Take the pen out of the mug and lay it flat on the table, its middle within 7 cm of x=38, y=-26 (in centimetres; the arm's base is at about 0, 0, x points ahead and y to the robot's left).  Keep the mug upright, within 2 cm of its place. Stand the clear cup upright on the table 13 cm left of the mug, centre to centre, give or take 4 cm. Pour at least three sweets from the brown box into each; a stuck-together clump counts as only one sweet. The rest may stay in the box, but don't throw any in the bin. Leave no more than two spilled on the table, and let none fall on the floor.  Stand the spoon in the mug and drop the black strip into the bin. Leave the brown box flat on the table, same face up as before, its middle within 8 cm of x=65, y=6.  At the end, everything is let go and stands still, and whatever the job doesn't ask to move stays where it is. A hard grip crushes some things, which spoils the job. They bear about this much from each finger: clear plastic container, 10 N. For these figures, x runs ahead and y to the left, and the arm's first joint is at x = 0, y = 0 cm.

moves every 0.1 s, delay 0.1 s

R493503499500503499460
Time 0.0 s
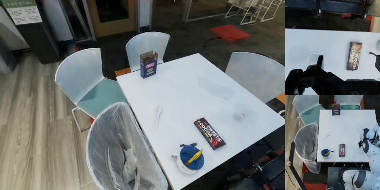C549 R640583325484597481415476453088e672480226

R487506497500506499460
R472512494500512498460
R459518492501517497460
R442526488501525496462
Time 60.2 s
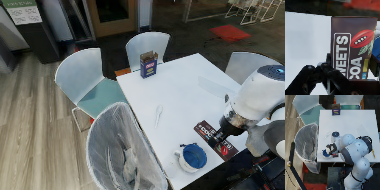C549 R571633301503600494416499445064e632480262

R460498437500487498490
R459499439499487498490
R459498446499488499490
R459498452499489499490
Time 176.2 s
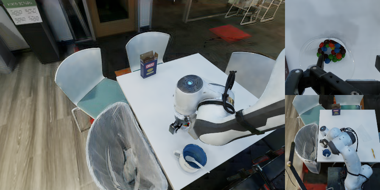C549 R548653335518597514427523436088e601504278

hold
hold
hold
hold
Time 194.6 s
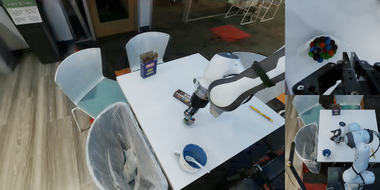C549 R555649341483598486426478436010e626500299

R503495500
R502497500
hold
hold
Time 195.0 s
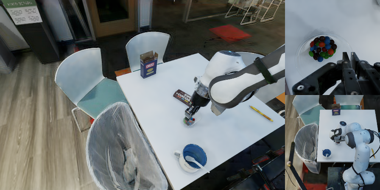C549 R556648341483597484427477436010e627500299

hold
hold
hold
hold
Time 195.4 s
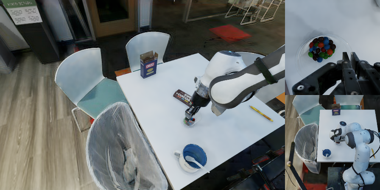C549 R556648341483597484427477436010e627500299

hold
R498502500502500498520
R497503499503500497520
R496504498506500494518
R496506498508500492508
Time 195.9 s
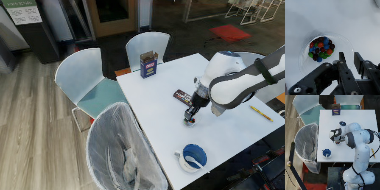C549 R556648340484598485427478436030e625500298

R496507500510501489500
R496507501512501489500
R498508504514501488500
R500508506514501487500
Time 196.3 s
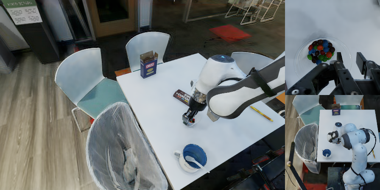C549 R555650338494599491425489434030e619499294

R501509506515501487500
R501509507515500487500
R500509507514500488500
R500510507512500488500
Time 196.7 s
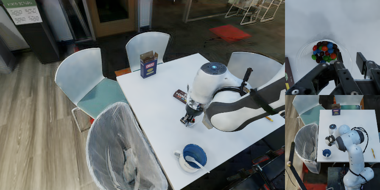C549 R556651338507600505425509434030e611500286

R500511507510500490500
R500511508508500492500
R498510510506500494500
R498509511504500496500
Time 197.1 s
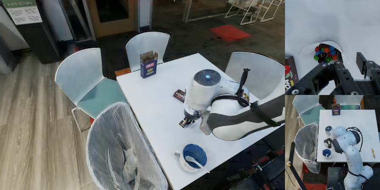C549 R557652337514598511426518435030e607500281

R497508511503500497500
R497508511503500497500
R497508510503500497500
R496507508502500498500
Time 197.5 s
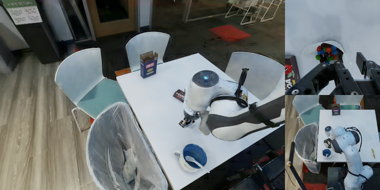C549 R557653339516598513426521435030e606501281

R496506504
R497503502
hold
hold
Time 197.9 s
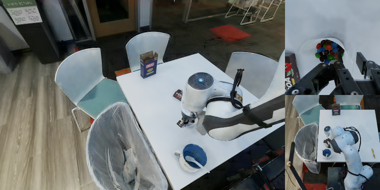C549 R556655340517598514427522436030e604503282

R501498499
R502498499
R502498499
R502498498
R502498498
R501498498
R501498498
R501498498
R501498498
R501498498
R501498498
R502498498
R501499498
hold
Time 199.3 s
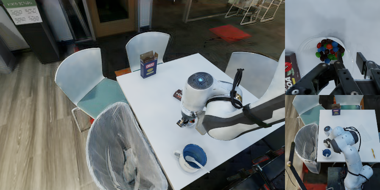C549 R556654340517598514427522436030e604503282

hold
hold
hold
hold
R499500500500500500478
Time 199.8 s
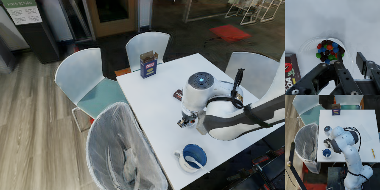C549 R556654340517598514427522436030e604502282

R499501500500500500478
R499500500500500500481
R500500500500500500491
hold
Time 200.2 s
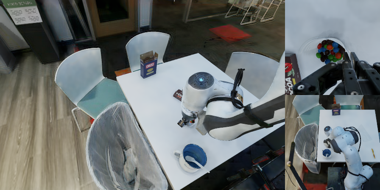C549 R556654340517598514427522436008e604502282

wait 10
R497500499
R495500498
R493500497
R491500495
R491500495
R490500495
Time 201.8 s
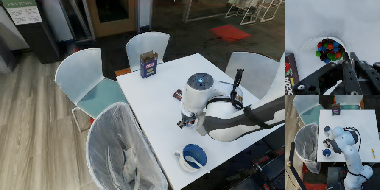C549 R555654339517598514427522435008e604502281

R490500495
R490500496
R489500496
R489500496
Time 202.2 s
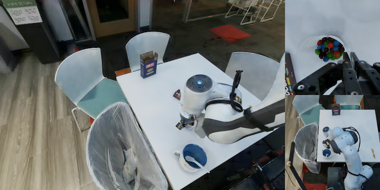C549 R553654337517598514428522435008e603503280

R489500496
R489501496499502501500
R489501495
R490501496498502502500
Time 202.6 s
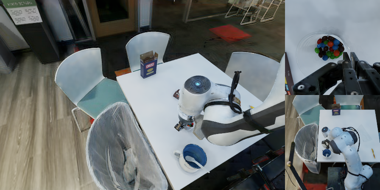C549 R551654335516598514428521434008e603503280

R489501496498502503500
R489501496497502503500
R489501497496502505500
R490501498495501506500
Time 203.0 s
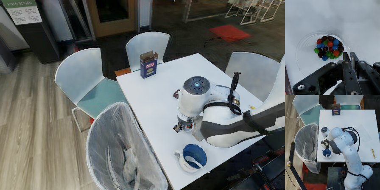C549 R549654333515598512427519435008e603502280

R493499502494501507500
R496497504493500509500
R498495506492500510500
R500493506492500511500
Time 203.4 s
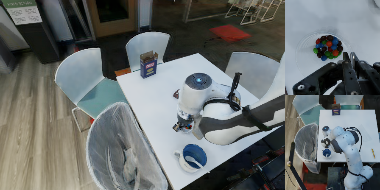C549 R548653333510599506425511435008e606502283

R501494504493500510500
R502494503493500510500
R503494502493500510500
R502494502493500510500
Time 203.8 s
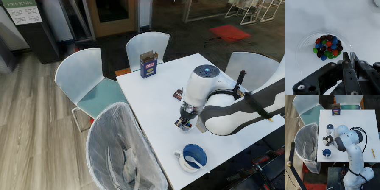C549 R549652334502600499425501434008e612501288

R503494503493500510500
R503493504493500511500
R503494504494500510500
R504494505494500511500
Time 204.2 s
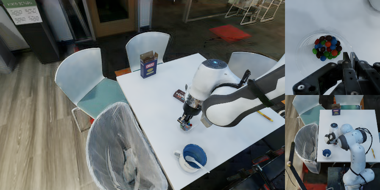C549 R550650335494599491425489434008e617500293

R504494505493501511500
R503495505494501510500
R504495506494501510500
R504495506493501510500
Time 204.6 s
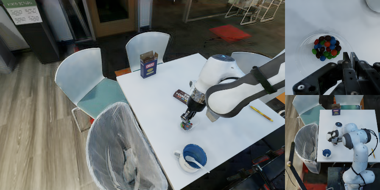C549 R551648336486598485426480436008e623499296

R503496504493501510500
R502499503495500507500
R500502502497500505500
R498504500498500503500
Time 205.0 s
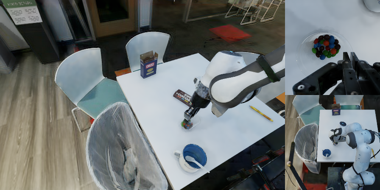C549 R553646337479596481428472437008e629499299

R496504499498501502500
R496504500498501502500
R497504501
R498503503
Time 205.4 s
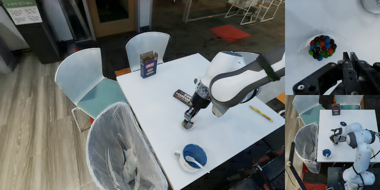C549 R553646336478595479428470437008e629499300

R498502504
R498501505
R497500504
R497500502
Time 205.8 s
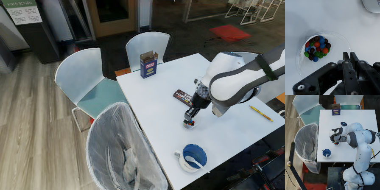C549 R553647337477595479428469438008e629500301

R498500501
hold
hold
hold
R502495501500500500540
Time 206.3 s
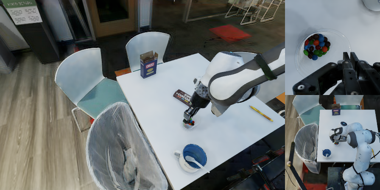C549 R552647337477595479428469438008e629500301

R503489502500500500540
R508478508501500499540
R513468514502499498540
R523462529504498495540
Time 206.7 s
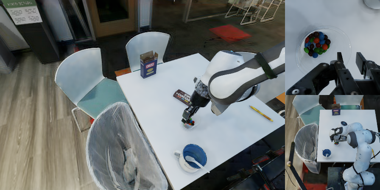C549 R552645340476595480428469438038e630499300

R532459541506497492536
R539467555508496489527
R542477562509495487518
R539494564510496487508
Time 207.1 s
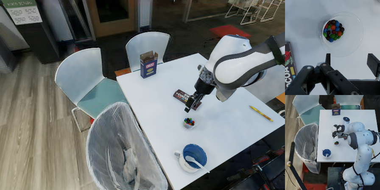C549 R560635354482597486429477433075e632496298

R534507563510496487500
R526517557508497488500
R520524552507498488500
R515524545506499490500
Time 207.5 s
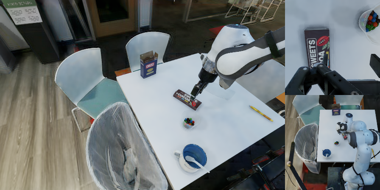C549 R569636370491599494430489429074e632498300

R512521539505499491500
R509515529504500492500
R507509522503500493500
R505504514502501494500
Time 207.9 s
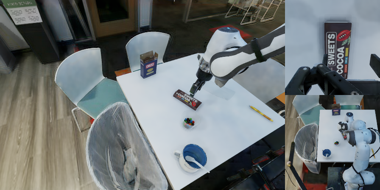C549 R573642380496600498431496427074e629505305

R503501508502501495500
R503499505501501496500
R504499503501501496500
R505499503501501496500
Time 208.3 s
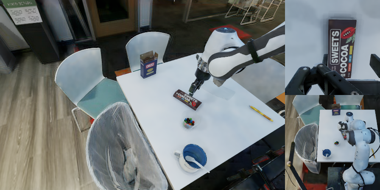C549 R572643382497600499431497427074e628506306

R505499502501501496500
R504499502501501497500
R502499501
hold
